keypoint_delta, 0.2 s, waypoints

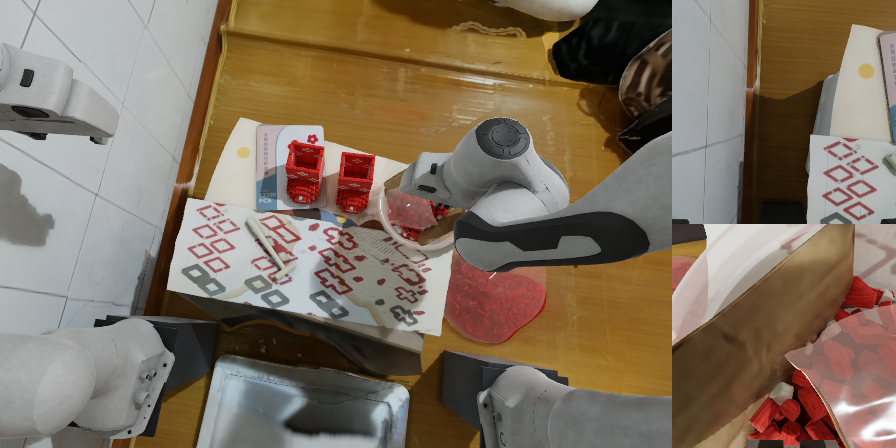R 225 742 238, -1 100 -1, -96 0 27, 7. L -391 493 263, 1 100 2, 100 -1 -8, 78. Camera 806, 0 97 25, 100 0 0

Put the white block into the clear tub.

R500498498496500503505500501
